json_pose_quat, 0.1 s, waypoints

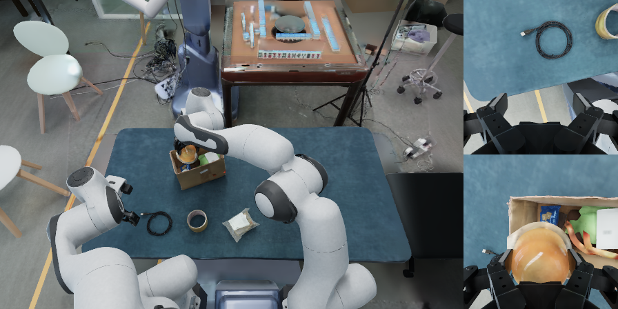R 560 241 217, -12 28 -95, 38 -87 -30, 67. L 229 431 249, 0 1 -100, -22 -97 -1, 85. Camera -101 7 1182, 56 4 -83, 3 -100 -2
{"right": {"position": [0.560, 0.241, 0.217], "rotation": [0.150, -0.967, -0.203, 0.030], "gripper": 0.067}, "left": {"position": [0.229, 0.431, 0.249], "rotation": [0.004, -0.994, 0.113, 0.001], "gripper": 0.085}}

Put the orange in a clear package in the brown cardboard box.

{"right": {"position": [0.565, 0.251, 0.212], "rotation": [0.147, -0.970, -0.190, 0.030], "gripper": 0.027}, "left": {"rotation": [0.003, -0.994, 0.112, 0.000]}}
